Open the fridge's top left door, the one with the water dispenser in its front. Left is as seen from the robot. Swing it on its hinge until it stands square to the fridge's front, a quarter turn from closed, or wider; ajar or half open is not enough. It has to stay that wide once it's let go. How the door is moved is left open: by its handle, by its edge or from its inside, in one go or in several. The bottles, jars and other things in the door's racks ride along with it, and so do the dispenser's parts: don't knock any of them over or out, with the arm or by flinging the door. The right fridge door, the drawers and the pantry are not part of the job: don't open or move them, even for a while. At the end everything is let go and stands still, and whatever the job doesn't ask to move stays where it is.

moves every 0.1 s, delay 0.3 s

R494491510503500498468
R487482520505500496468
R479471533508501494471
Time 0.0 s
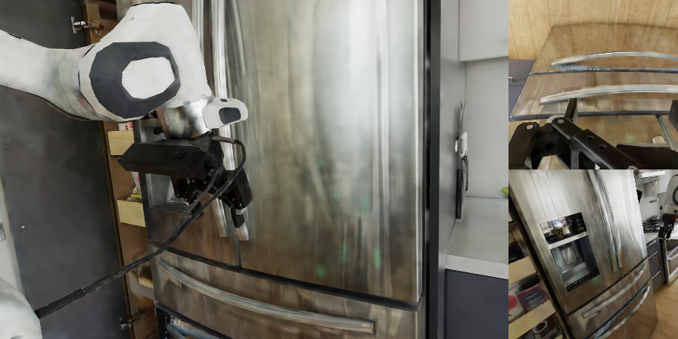C509 R485545394514595527417497556087e397477285

R472462541511501493481
R469457545512502492490
R469454546513502492500
R470454546513502492500
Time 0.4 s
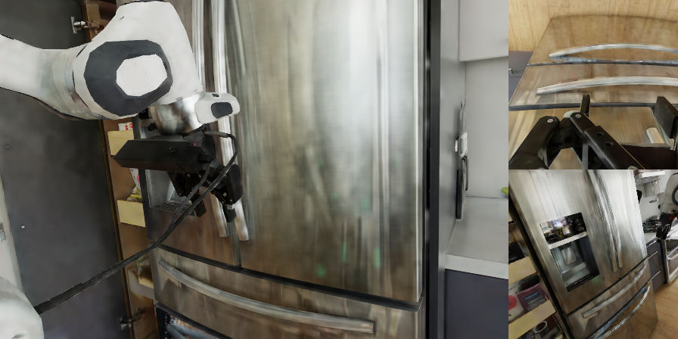C509 R480538402520592533417498555056e397478284

R470454547513502492500
R471455547513502492500
R472455548513502492500
R473455549512502493500
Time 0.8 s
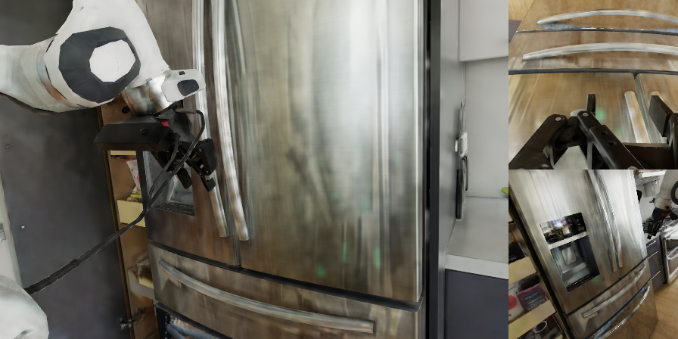C509 R472526416529585543417500556056e395479283

R474456551512502493500
R476457553511501494500
R479457555511502494500
R485457556510502494500
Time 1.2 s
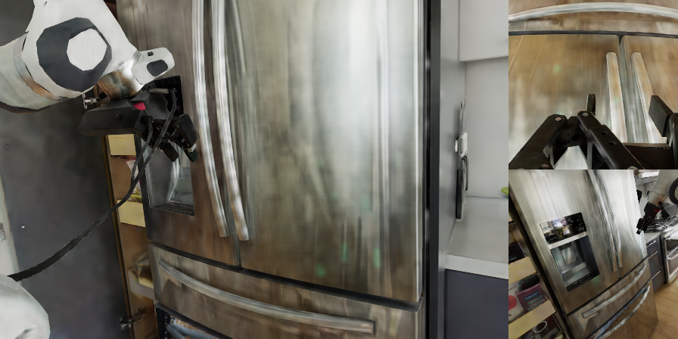C509 R464515428536577552418500557056e394478285

R491457558509503493500
R505463555506503494500
R516469553504503496500
R522476546502502497500
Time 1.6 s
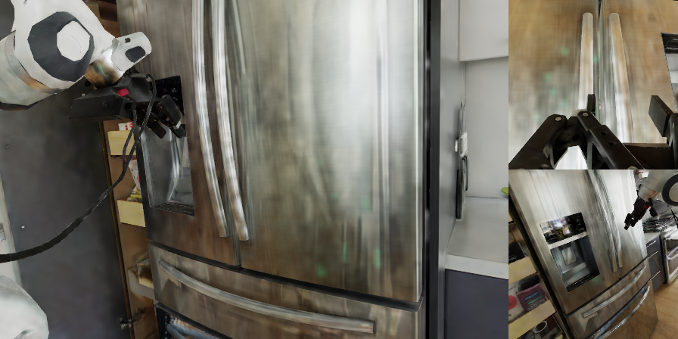C509 R456503443541568561417499556056e393475292

R527480544
R527483541
R524485537
R521487533
